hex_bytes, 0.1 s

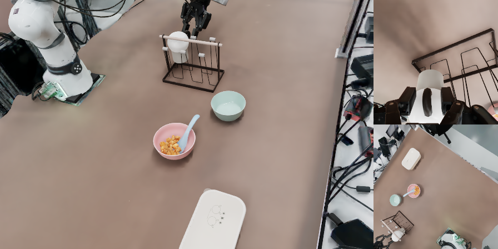R -65 603 989, -41 85 -34, 63 0 -78, 39. Camera 741, -9 75 66, 99 12 0

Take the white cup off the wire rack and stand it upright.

8008008007FB7FE808FE9
